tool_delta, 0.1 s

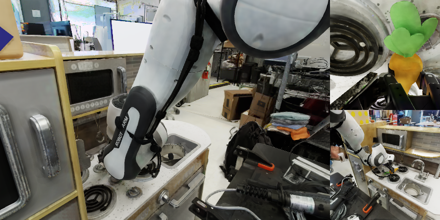R -165 457 582, -21 90 38, -88 0 -47, 35. Camera 542, 1 36 93, 100 -4 0

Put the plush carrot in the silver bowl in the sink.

R499500498500500500466
